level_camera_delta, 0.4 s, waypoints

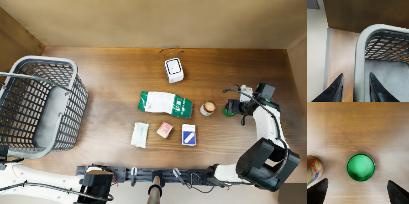R 408 802 266, 3 94 33, 100 0 -9, 89. L -551 585 20, -68 71 21, 9 -21 97, 33. Camera 898, -1 94 35, 100 1 0

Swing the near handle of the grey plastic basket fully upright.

R500500500500500500501 L502527509500502500501
